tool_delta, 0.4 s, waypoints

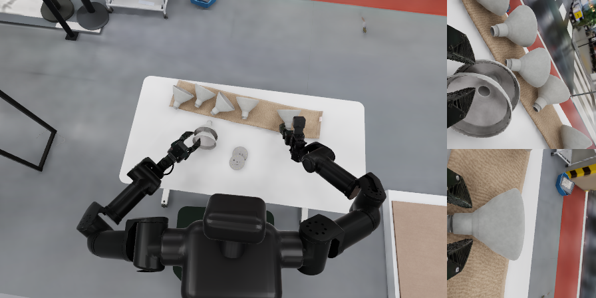R 342 1304 560, 4 65 76, 100 -4 -2, 45. L -118 1279 484, 52 46 72, 69 27 -67, 34. Camera 1354, 1 95 31, 100 -1 0

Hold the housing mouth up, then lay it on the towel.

R542504425517515485502 L500500506500500500466
